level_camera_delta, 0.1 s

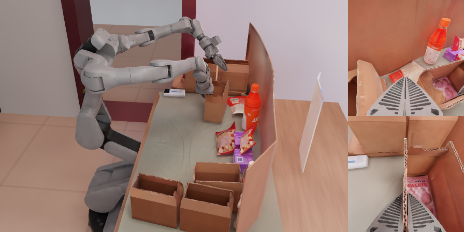R 206 1128 1845, 20 83 51, 96 -6 -28, 7. L 326 1019 2016, 61 68 -41, -56 -1 -83, 0. Camera 1256, 0 56 83, 100 0 0

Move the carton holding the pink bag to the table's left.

R503506497499500499538 L500500500500500500500
